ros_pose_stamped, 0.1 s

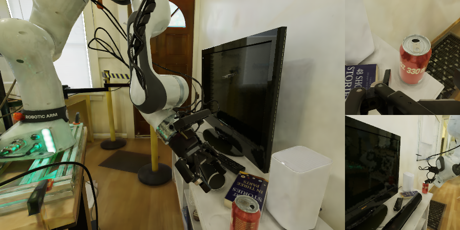R 429 -367 143, 37 -73 -57, -89 -46 0, 88. Camera 167 -666 433, 39 88 -27, 92 -40 0
pose: {position: {x: 0.4290, y: -0.3666, z: 0.1429}, orientation: {x: 0.757, y: -0.463, z: 0.394, w: 0.242}}
gripper: {position: 0.0876}

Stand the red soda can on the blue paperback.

pose: {position: {x: 0.4368, y: -0.3836, z: 0.1315}, orientation: {x: 0.756, y: -0.462, z: 0.394, w: 0.243}}
gripper: {position: 0.0875}
